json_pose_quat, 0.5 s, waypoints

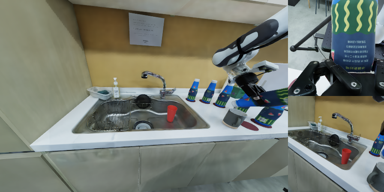R 385 -250 207, -81 -5 -59, -14 98 12, 67. Camera 122 382 379, 89 -13 -43, -12 -99 5
{"arm": {"position": [0.385, -0.250, 0.207], "rotation": [0.454, 0.089, -0.886, -0.020], "gripper": 0.067}}

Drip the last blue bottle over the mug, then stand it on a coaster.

{"arm": {"position": [0.372, -0.262, 0.217], "rotation": [0.466, 0.050, -0.882, -0.051], "gripper": 0.028}}
